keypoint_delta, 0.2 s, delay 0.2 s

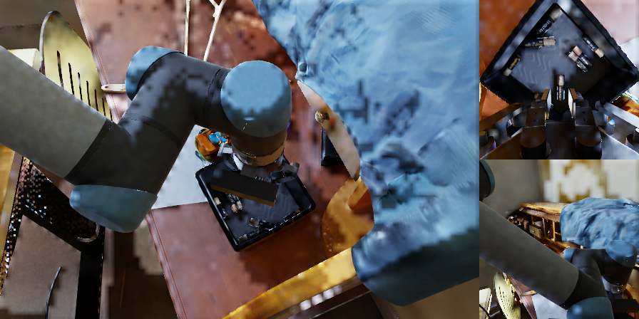R 34 616 286, 5 99 13, -95 1 30, 24. Camera 704, 0 89 46, 100 0 0

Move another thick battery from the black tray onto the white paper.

R501507502503501498494501501
